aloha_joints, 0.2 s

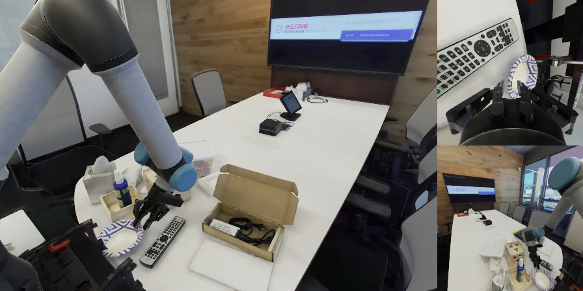R joints -190 -45 117 -122 -85 96, 362 92 48, -61 20 -77, -73 23 64, 32. Camera 84 -487 650, 69 56 -46, 62 -78 -2
[-3.320, -0.794, 2.048, -2.133, -1.482, 1.671, 0.38]

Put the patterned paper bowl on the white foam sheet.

[-3.317, -0.767, 2.069, -2.177, -1.480, 1.673, 0.38]
